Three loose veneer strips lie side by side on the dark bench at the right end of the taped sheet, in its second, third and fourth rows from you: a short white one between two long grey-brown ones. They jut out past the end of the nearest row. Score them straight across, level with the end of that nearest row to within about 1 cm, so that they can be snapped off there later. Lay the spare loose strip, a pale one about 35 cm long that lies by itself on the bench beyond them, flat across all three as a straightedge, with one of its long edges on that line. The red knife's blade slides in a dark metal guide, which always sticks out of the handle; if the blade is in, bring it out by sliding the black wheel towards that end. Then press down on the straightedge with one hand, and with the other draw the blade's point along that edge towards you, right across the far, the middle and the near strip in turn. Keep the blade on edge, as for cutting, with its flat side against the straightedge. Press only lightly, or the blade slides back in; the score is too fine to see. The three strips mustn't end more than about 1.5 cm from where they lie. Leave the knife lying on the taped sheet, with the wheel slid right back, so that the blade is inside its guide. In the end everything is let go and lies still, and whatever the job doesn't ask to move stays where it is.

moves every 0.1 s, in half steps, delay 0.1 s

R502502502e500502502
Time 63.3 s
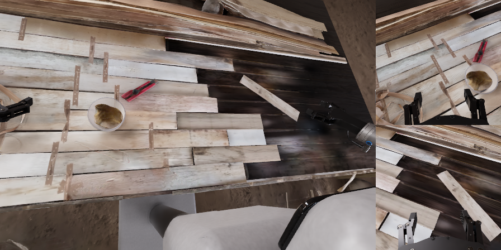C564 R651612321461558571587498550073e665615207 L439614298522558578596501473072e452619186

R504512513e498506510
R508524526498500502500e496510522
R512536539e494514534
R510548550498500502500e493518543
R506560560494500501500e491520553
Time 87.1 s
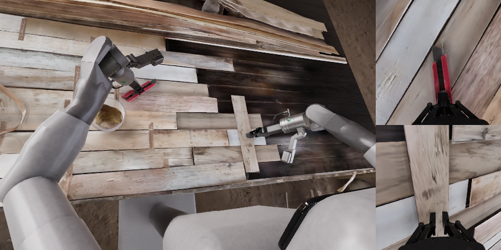C564 R623672306449586494414449491008e679569251 L507670344532590528565500424000e460615251

R504504499499500506500 L512510510
R502504498 L511510508
R502504498499502504500 L508494512
L510486512
R504504499500500502500 L505490509
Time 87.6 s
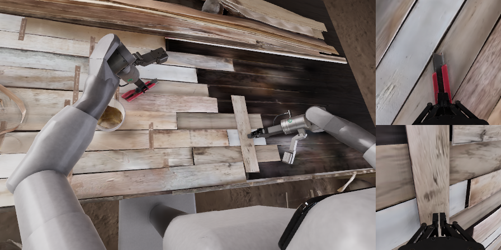C564 R623672306446584494417445492003e679569251 L510670347532591527565500424000e463615254

R504502501 L498490500500500500514e489488502
R504502501500500502500 L493488493500500500509e484488497
L486488498502500502506
L491492494500500502513
R500502500502500502500 L491492492500500500513
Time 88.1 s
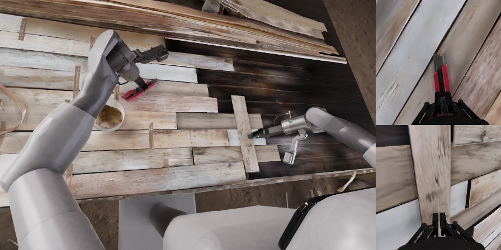C564 R624673305445583494417444492003e679569251 L509668346532591527565500424013e461613255

L491492492500500500509
L491494492
R502500500500500502496 L493494493500500500514
L493494493500500500514
L493496495500500500509
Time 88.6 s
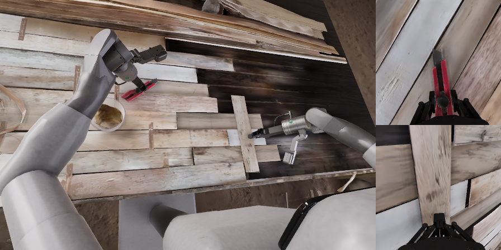C564 R624673306444582494418443491000e679569250 L507667344532591527565500424034e459612253

L493496495
L493494495
L493494495
L493496495500498500514
L493496495500498500514
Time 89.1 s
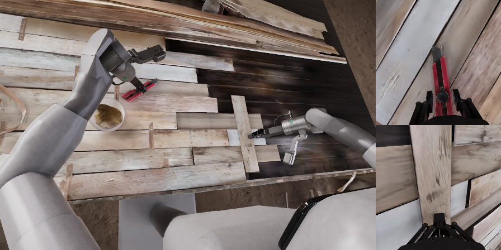C564 R624673305444582494418443491000e679570250 L506666343531591527565500424040e457611253

L493494495500500500509e487490496
L493494495e485490495
L490496496
L493496495
L494498497
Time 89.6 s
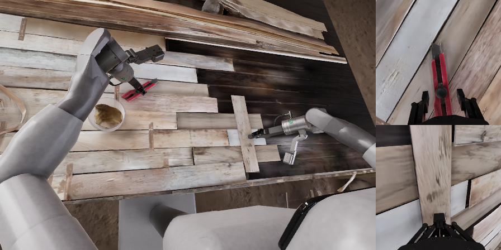C564 R624673305443582494418443491000e679570250 L505664342532591527565500424049e455610252

L496500497
hold
hold
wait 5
L500502502502500500487
L501508504502500500487
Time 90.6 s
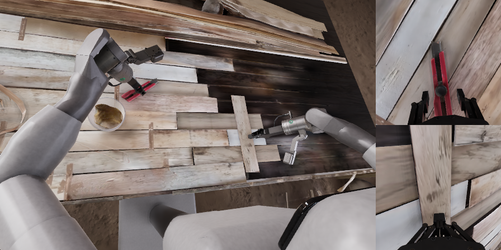C564 R624673306443582494418443491000e679570251 L504665342531591527565500424045e455610251

L503510505500500500478
L503512505500500500485
L503512505500500500478
L504514503500500500485
L504514503500500500482
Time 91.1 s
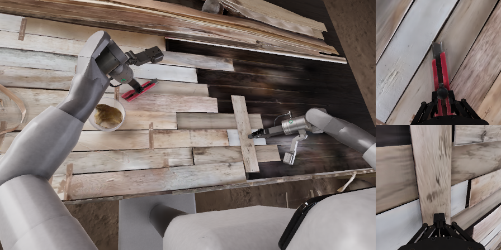C564 R624673306443582494418443491000e679570251 L505667342531591527565500424010e456612251

L504514503500500500489
L502516502
L500520500
L495518495
L491516492
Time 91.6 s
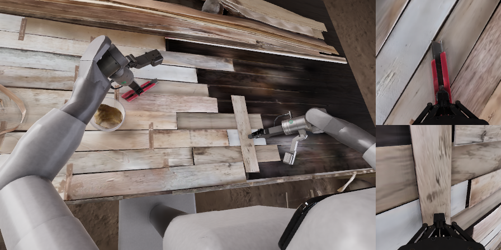C564 R624673306443582494418443491000e679570251 L505670343532591527565500424000e457613251

L498514500
L507514507
L512514512
L514514513
L513512508
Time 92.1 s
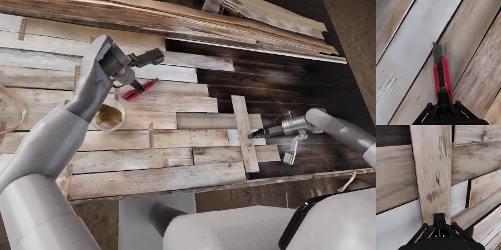C564 R624673306443582494418443491000e679570251 L507670345532590528565500424000e459613253

L511512506
L511506508
L513500508
L506492501498500502514
L499484496500500500508
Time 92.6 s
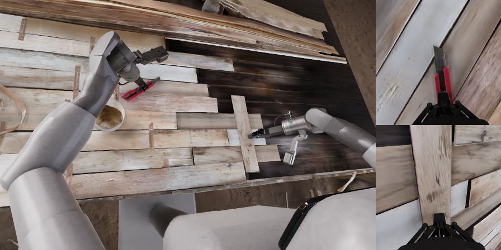C564 R624673306443582494418443491000e679570251 L510670347531591527566499425002e461612255

L493484495502500500518
L491490492500500500512
L492494488500502500509
L493494491
L495494493500500500515
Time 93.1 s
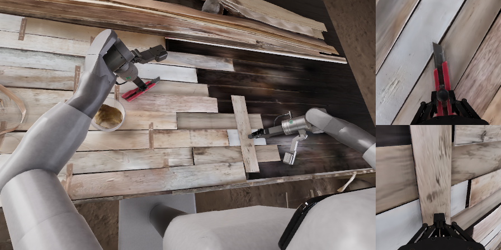C564 R624673306443582494418443491000e679570251 L508667345531591527565500424020e459611254

L495494493500500500515
L495496495500500500509
L495498495
L495496493
L495496493
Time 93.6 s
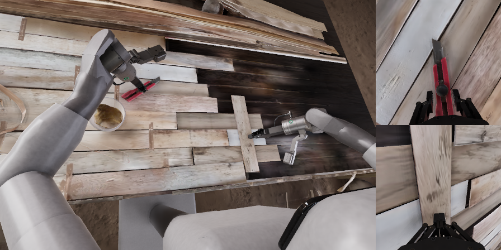C564 R624673306443582494418443491000e679570251 L506666344531591527565500424034e457611253

L498498498
L498498498500500500515
L497496495500500500515e490490498
L495496493500500500509e488490498
L490496496
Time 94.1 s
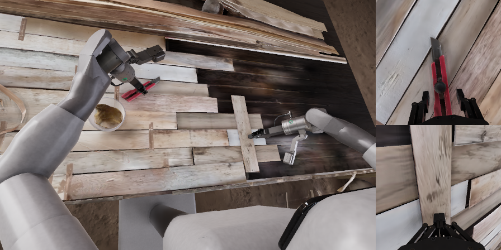C564 R624673306443582494418443491000e679570251 L505665343531591527566500424049e456610252

L495496495
L495496495
L497498495
hold
hold
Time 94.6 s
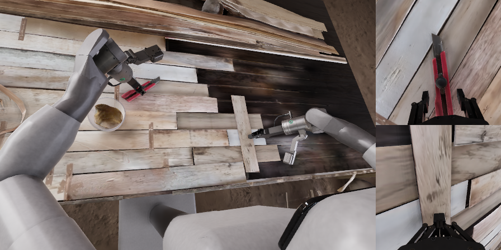C564 R624673306443582494418443491000e679570251 L504664342531591528565501424049e454610251

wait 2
L500510500
L500520500
L500526500
L502526500
L502516502
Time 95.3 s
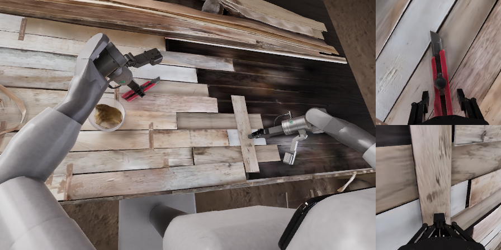C564 R624673306443582494418443491000e679570251 L504669341531591527565500424049e455611250

L502514502
L500518502
L500514502
L500512502
L501512504
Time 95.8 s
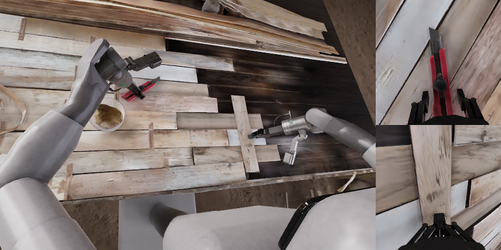C564 R624673306443582494418443491000e679570251 L504672341531591527565500424049e456612250

L502510502500500500469
L500504502500500500469
L500500502500500500480
L500500502500500500486
L500500502500500500486
